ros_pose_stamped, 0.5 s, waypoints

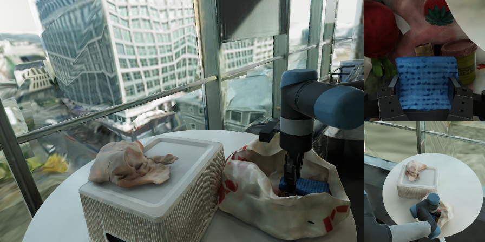R 444 -76 82, -1 0 -100, 35 -94 -1, 49. Camera 170 422 471, 81 -49 -33, -55 -82 -12
pose: {position: {x: 0.4440, y: -0.0761, z: 0.0817}, orientation: {x: -0.984, y: -0.176, z: 0.003, w: 0.002}}
gripper: {position: 0.0490}

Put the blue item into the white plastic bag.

pose: {position: {x: 0.4431, y: -0.0750, z: 0.0709}, orientation: {x: -0.984, y: -0.178, z: 0.005, w: 0.004}}
gripper: {position: 0.0098}
